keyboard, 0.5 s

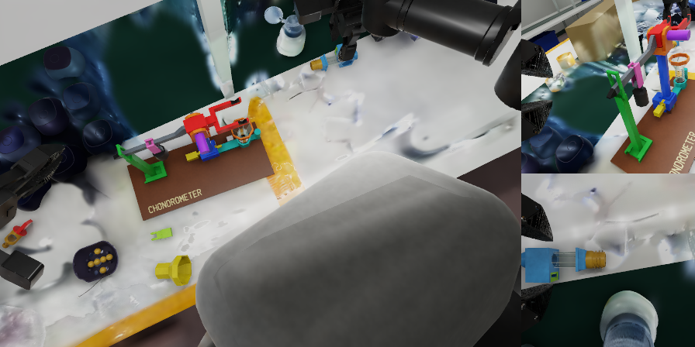R 198 801 492, 2 100 2, -26 -1 97, 51. L -368 603 158, 33 60 73, -51 76 -40, 26. Camera 873, 0 98 20, 100 0 0

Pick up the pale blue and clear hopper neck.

R> d1 f32 s2 x8
